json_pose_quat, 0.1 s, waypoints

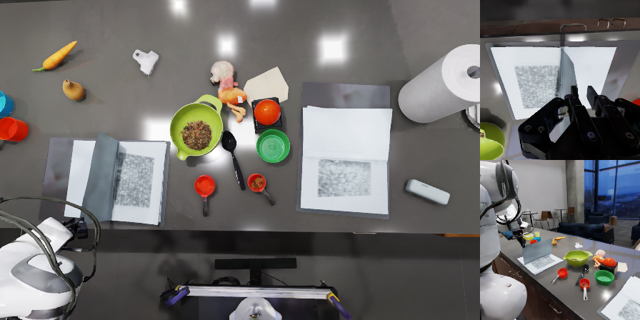R 375 507 192, 25 20 -95, 4 98 22, 23. Camera 448 -16 867, 13 6 -99, -4 -100 -6
{"arm": {"position": [0.375, 0.507, 0.192], "rotation": [0.124, 0.036, 0.986, 0.105], "gripper": 0.023}}

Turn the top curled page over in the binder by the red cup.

{"arm": {"position": [0.388, 0.561, 0.179], "rotation": [0.138, 0.036, 0.988, 0.062], "gripper": 0.024}}
